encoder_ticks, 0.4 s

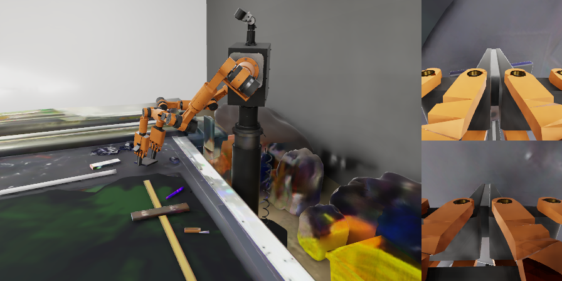R joints 145 -103 -119 -42 7 84 141, 558 -76 51, 25 -5 -97, -90 36 -25, 0. L joints -129 -106 148 -47 -20 68 -121, 599 36 58, 22 -14 -97, 90 -37 25, 0. Torso joints 60. Base. Camera -186 1850 899, 19 -92 -34, -98 -20 0
3696,876,689,1574,2130,3007,3649,0,582,847,3732,1512,1822,2822,672,0,60,0,0,2048

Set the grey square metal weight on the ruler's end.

3695,877,689,1572,2130,3007,3649,0,582,847,3732,1513,1823,2822,671,0,60,-5,7,2063
